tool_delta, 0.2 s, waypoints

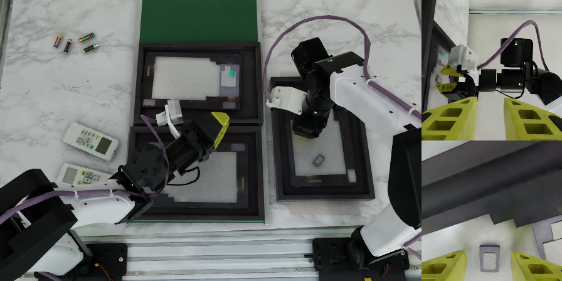R 203 821 303, 1 100 0, 32 0 95, 35. L 10 691 261, 77 2 64, 2 -100 1, 20. Camera 856, -2 95 30, 100 3 0

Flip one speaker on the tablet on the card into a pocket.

R500500500500500500474 L500500500500500500500
